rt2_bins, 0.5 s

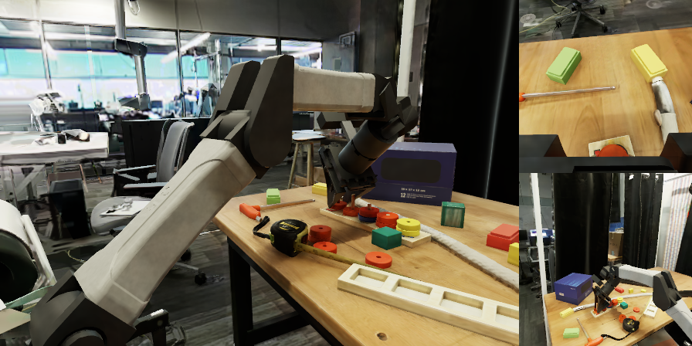R 518 146 29, 16 75 -64, 98 -21 -1, 33. Camera 14 -326 234, 54 82 -20, 83 -55 -2

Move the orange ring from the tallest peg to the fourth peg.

0 125 128 159 130 113 129 192
